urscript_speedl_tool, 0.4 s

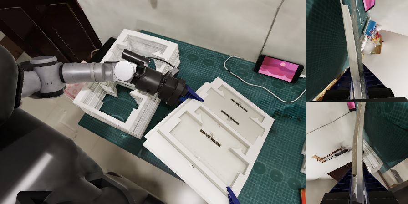R 100 598 11, -11 16 98, -37 91 -19, 25. L 60 660 301, 88 37 -28, 43 -89 18, 27. Camera 798, -14 89 43, 99 16 0

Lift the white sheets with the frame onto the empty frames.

speedl(in_tool([-0.051, -0.047, 0.003, 0.25, -0.10, -0.50]), a=5) # right
rq_move(255) # right
speedl(in_tool([-0.029, 0.114, -0.087, -0.49, 0.09, 0.38]), a=5) # left
rq_move(255) # left
